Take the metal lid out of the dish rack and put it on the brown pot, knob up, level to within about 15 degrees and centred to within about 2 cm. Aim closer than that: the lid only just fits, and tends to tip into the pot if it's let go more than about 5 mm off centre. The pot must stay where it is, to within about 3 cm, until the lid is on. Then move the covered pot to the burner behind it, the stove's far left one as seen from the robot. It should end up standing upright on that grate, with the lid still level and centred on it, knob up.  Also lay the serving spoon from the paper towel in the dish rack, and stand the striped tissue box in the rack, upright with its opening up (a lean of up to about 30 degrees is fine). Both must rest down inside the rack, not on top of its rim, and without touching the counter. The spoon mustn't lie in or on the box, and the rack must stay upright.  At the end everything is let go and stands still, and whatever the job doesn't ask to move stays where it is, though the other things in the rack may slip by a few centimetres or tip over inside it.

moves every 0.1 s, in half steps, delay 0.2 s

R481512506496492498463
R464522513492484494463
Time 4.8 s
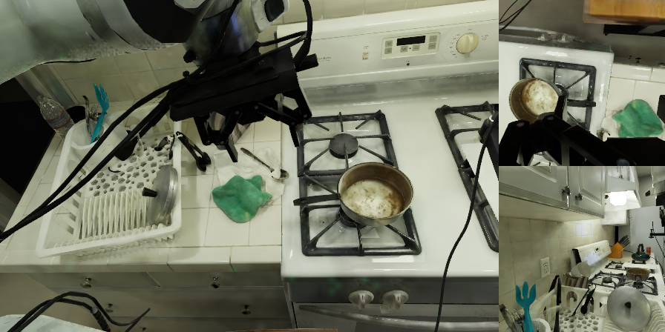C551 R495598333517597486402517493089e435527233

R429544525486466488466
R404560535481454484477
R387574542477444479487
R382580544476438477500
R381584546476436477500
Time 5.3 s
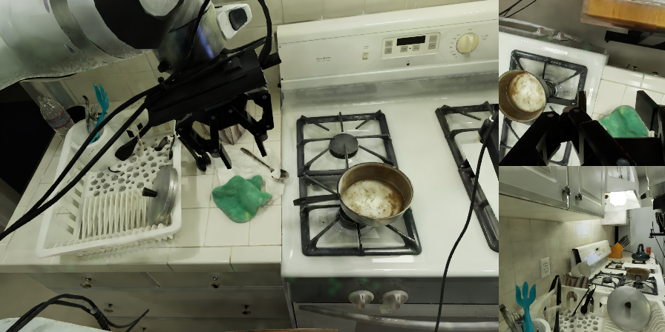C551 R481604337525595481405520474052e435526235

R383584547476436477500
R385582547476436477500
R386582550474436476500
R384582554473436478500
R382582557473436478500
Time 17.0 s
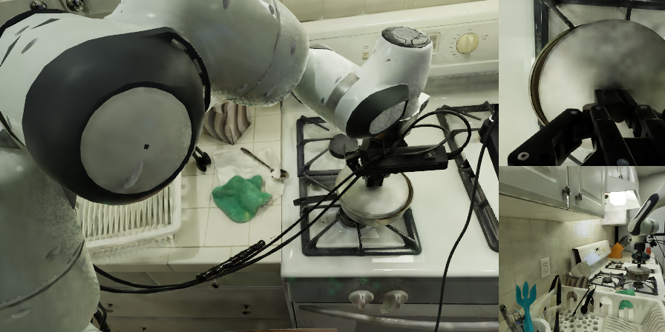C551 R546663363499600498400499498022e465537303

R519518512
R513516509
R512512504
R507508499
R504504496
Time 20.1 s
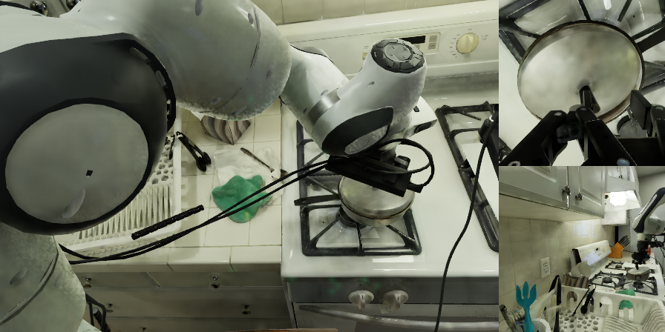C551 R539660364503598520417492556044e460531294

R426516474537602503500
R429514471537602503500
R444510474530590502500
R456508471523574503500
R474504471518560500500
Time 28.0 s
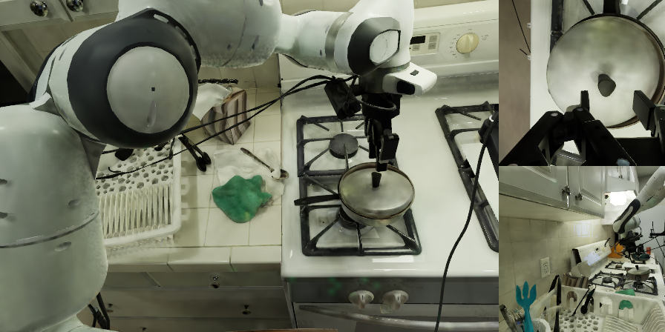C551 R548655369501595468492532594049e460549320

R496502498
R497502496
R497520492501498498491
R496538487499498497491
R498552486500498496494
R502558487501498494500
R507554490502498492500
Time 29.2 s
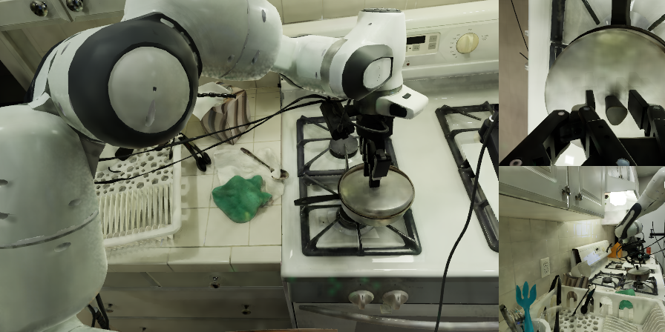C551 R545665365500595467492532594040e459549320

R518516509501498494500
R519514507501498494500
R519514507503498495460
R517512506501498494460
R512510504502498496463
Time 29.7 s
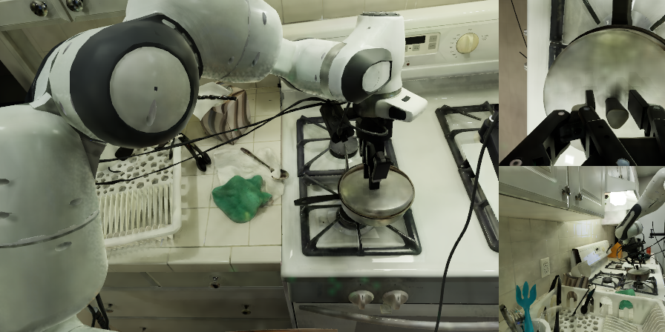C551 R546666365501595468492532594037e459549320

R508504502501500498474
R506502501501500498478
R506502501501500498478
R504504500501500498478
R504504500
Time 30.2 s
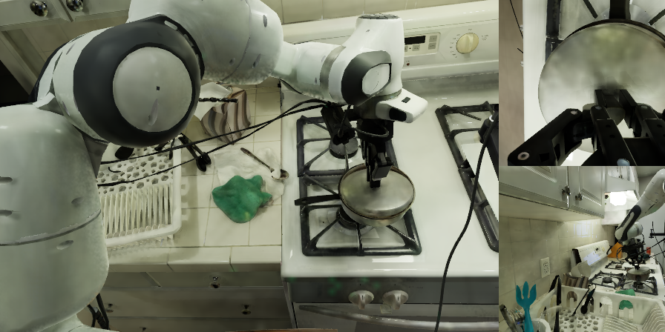C551 R547667365503595468492532595022e459550321

R502504501
hold
hold
R500502500
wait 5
R498492499506500501490
R499482497513498502490
R497474496519498503490
R494468495525498504490
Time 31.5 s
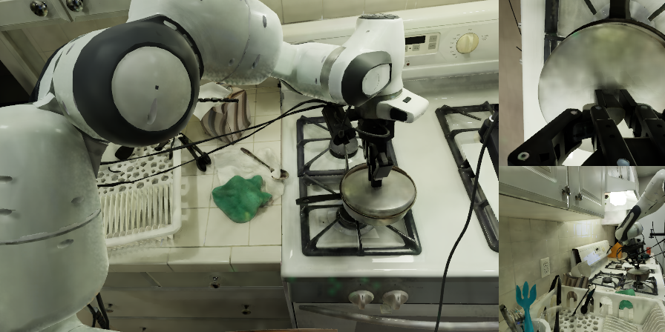C551 R548667366504595470493530595022e459550321

R488464492530498506490
R484462492534496508490
R480462490536496509490
R479462489536494509490
R475468492527494509490
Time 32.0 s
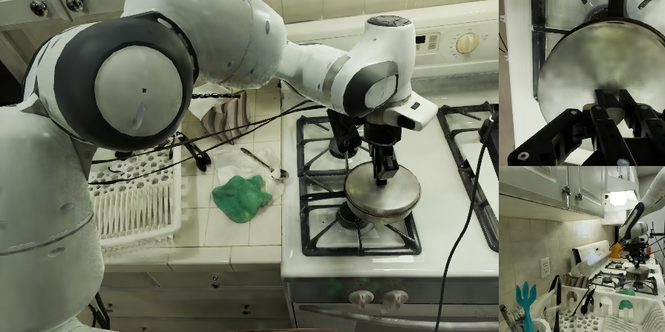C551 R551665366505599485495516599022e459545316

R472474493518494509490
R472478497510494507490
R474480503507494508490
R475482505505494507490
R476482504505494507490
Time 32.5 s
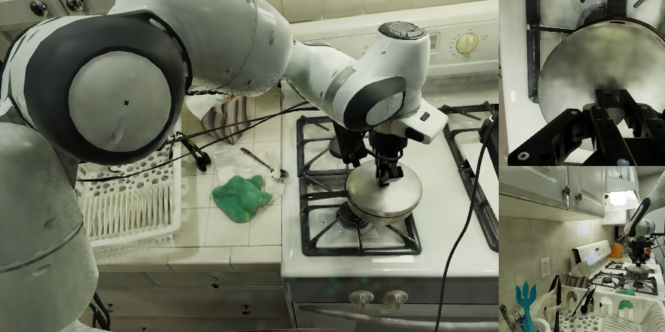C551 R551663364504600494494507600022e460541311

R479482503505496507490
R485482499504498504490
R493486496
R496494496
hold
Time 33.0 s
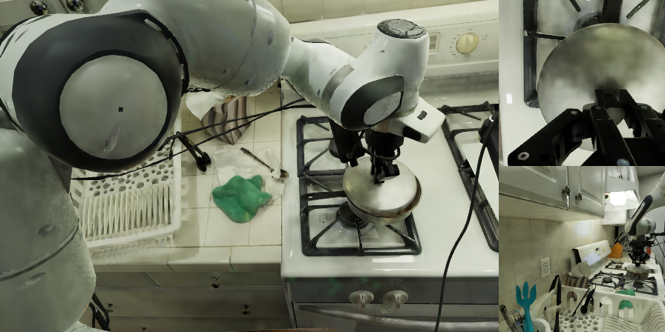C551 R548661365502600497492503600022e460539309

R499504497
R500506500
R503504499
R504502500
R506502501
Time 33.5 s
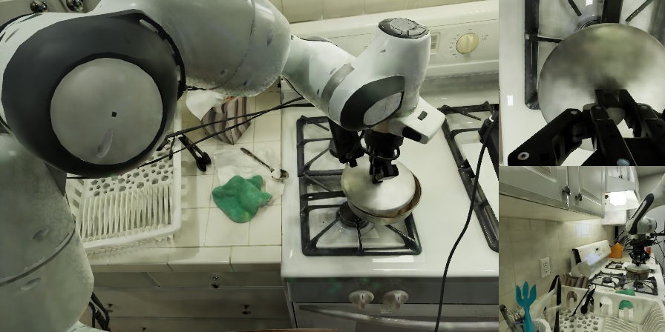C551 R547660365501600498492502600022e460538307

R506502501
R506502501
R506502501
R506502501
R506500501
R506500501
R506498501
R504498500
hold
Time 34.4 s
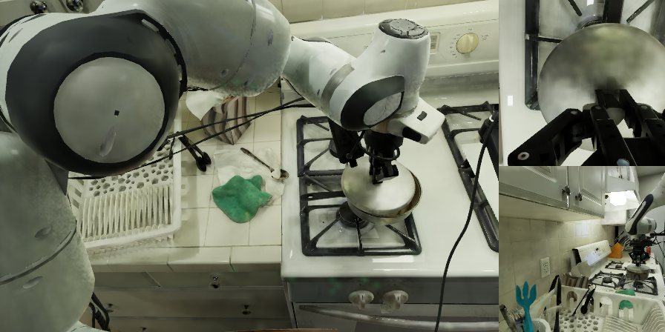C551 R547661365501600497492503600022e460539308

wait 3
R504500502
R509502504
R509502504
R513502504
R517504506
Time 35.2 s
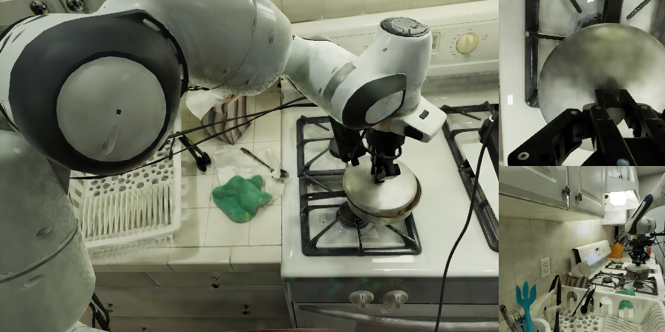C551 R548661365502600497492504600022e460539309

R515504505
R511504505
R504504504
R500502504
R500502504
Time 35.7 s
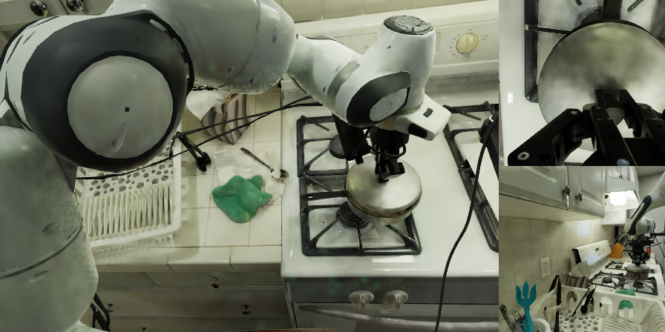C551 R550661365502600495492505600022e461540310

R498500504
R498500504
R496500503
R496500503
hold
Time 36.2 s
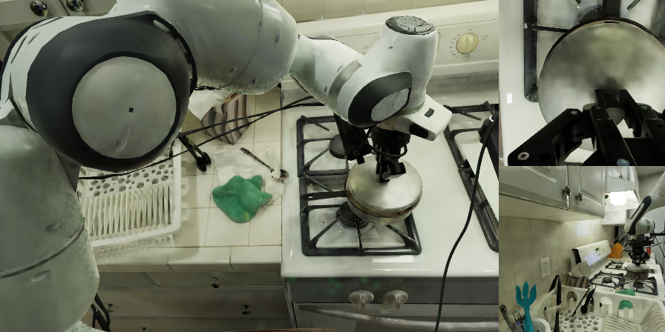C551 R551661366502600496493504600022e461541310

hold
hold
hold
hold
R501504498499498497490
R501510498
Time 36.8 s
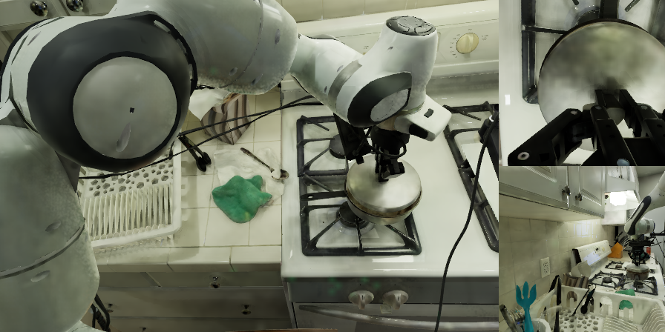C551 R550661366501600496492504600022e461541310

R501512498
R501516498
R503518499
R503518499
R504518500
R506516501
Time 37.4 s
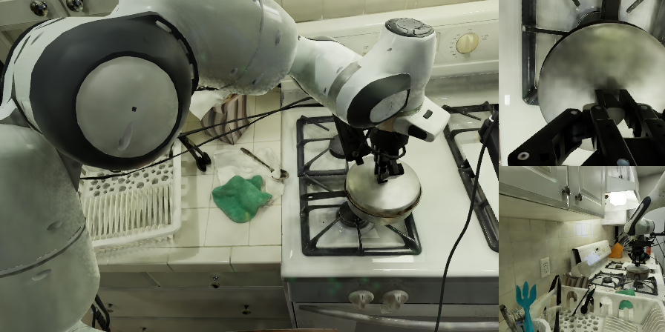C551 R550663366501600496492504600022e461541310

R506512501
R508508502
R509508500
R509508500
R509508500
R506508501
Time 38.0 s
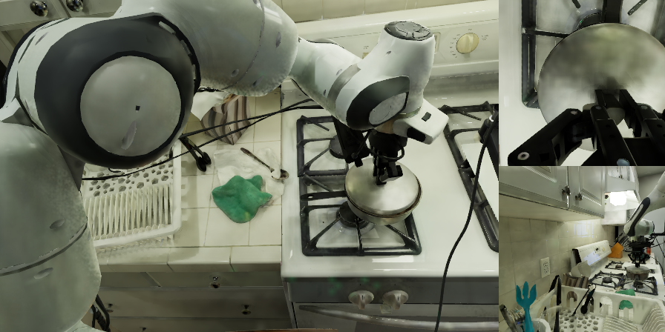C551 R550664366501600495492505600022e462542311

R503506499
hold
hold
hold
R496500498498500499527
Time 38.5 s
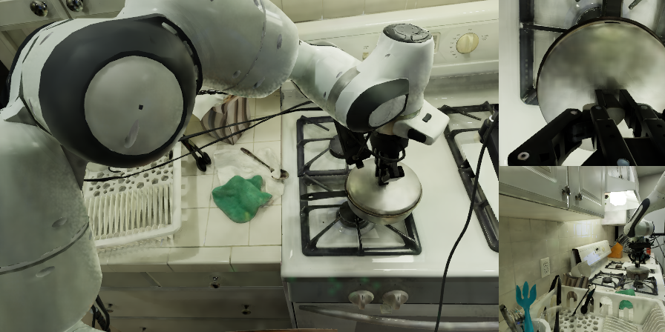C551 R551664366502600496492504600022e462542312

R496500498498500499527
R496500498498500499527
R496500498498500499518
R496498498498500499508
hold
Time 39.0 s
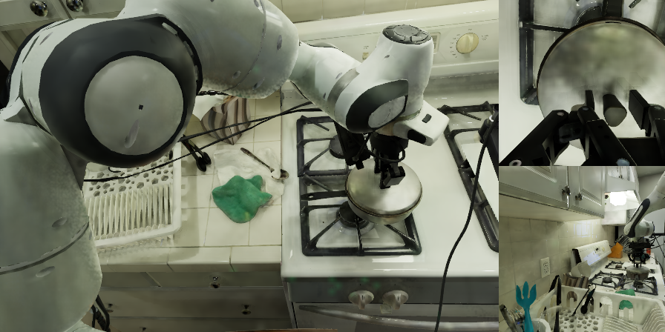C551 R551665366503600496492504600049e462542312

hold
R501496498
R502496496
R502496496
R502496496
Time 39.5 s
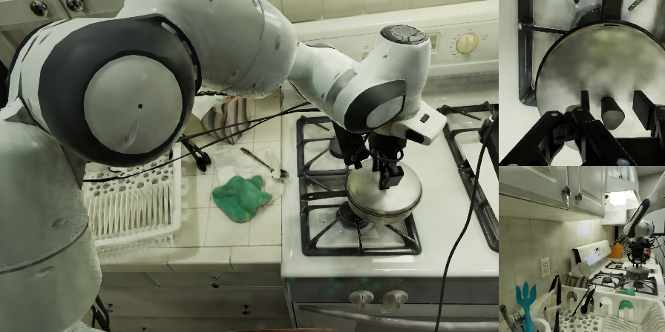C551 R550665366503600496491504600049e461542312

hold
hold
hold
hold
hold
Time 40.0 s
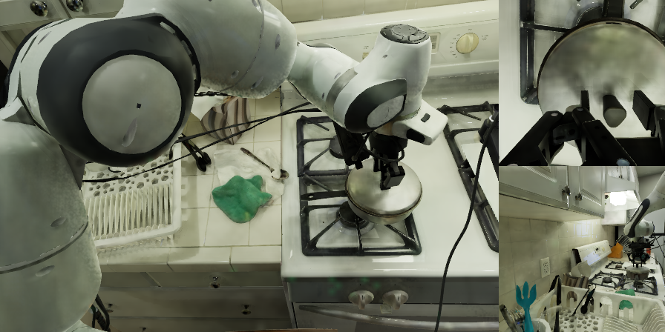C551 R551665366503600495491505600049e461542312

hold
hold
R496474500
R494450499
R479434496505500498500
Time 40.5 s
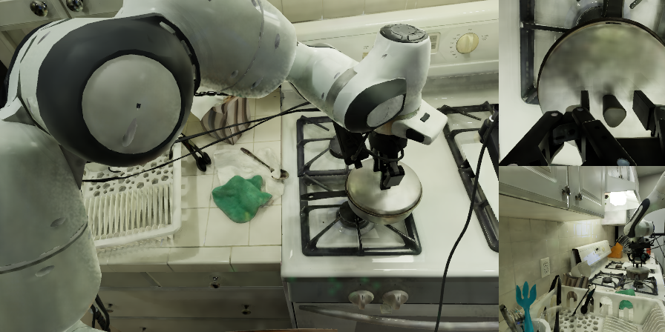C551 R551664366504600495492505600049e461541310

R461426494510502498500
R431448486521504493500
R409472481530506488500
R394500476538506483495
R384516473540508482495
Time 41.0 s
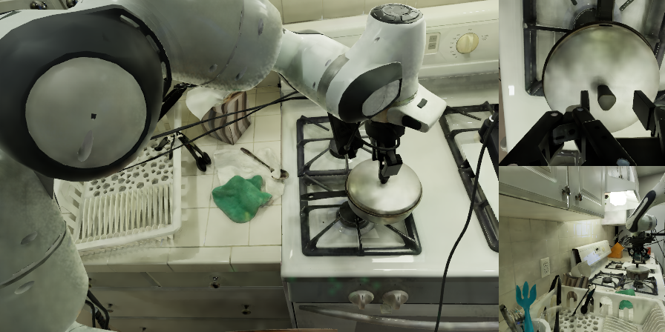C551 R547654366509600502494498600049e457534302

R391530472543508481500
R403538476543508481500
R428534484539506484500
R452534480530506486500
R489520486519502485500
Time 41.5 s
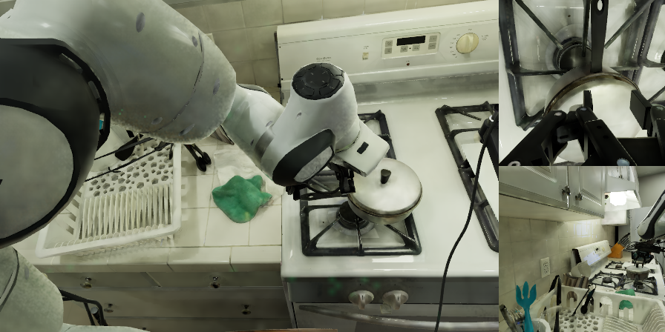C551 R527660364521594526497474596044e452527289

R512514486513502484500
R516514486508500488500
R509520491506500492500
R507522499505500494500
R510520507
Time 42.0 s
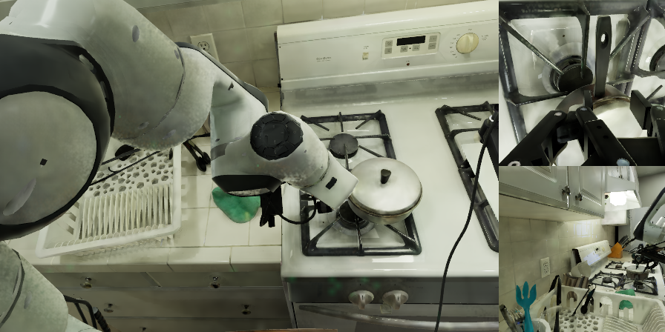C551 R522663360528589535498464593044e452527290

R515518514
R519516516
R518516513
R515516510
R514514507
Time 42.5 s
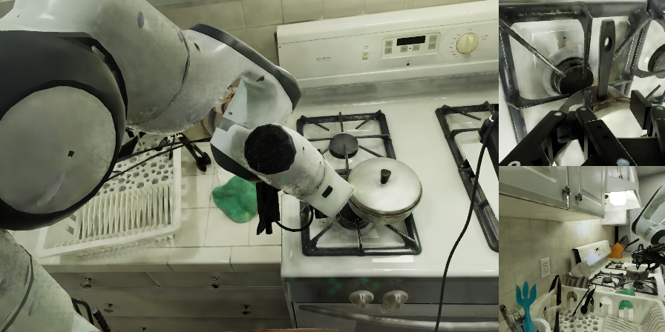C551 R522663360529588538497462592044e453528291

R513512506
R512510504
R506506501
hold
hold
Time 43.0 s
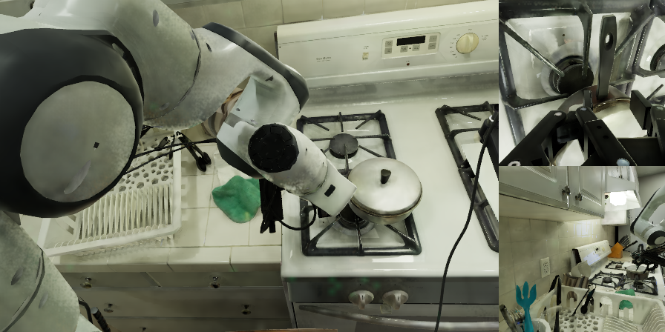C551 R524666361530588537497462593044e455529294

R498494499
R496494498
R496494498
R496494498
R498494499
R498494499
R496494498
R496496498
R496498498
R496500496
